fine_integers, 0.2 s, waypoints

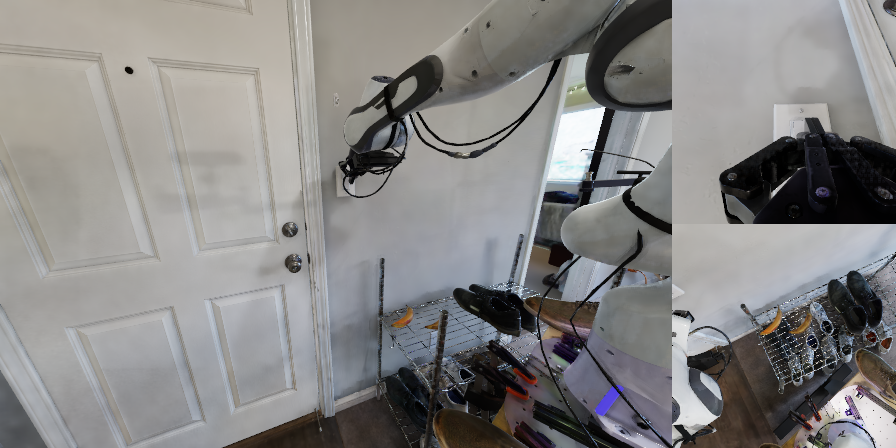R 688 102 459, 64 -19 -74, 28 96 0, 0. Camera 52 611 516, 80 -54 -27, -57 -82 -4
68758,10248,45873,3461,23867,-1274,0

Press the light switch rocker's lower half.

68697,10401,45793,3467,23825,-1327,14
